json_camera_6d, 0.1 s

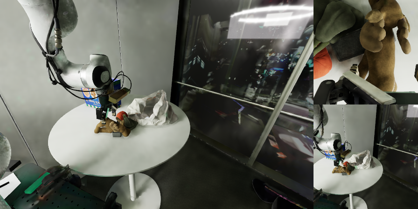R -269 88 723, -4 90 44, -30 41 -86, 83. Camera 500, 4 -90 -44
{"arm": {"position": [-0.269, 0.088, 0.723], "rotation": [0.953, 0.165, -0.255, -0.301, 0.408, -0.862], "gripper": 0.083}}

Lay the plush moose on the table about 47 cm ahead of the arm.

{"arm": {"position": [-0.273, 0.116, 0.740], "rotation": [0.955, 0.162, -0.247, -0.292, 0.406, -0.866], "gripper": 0.083}}
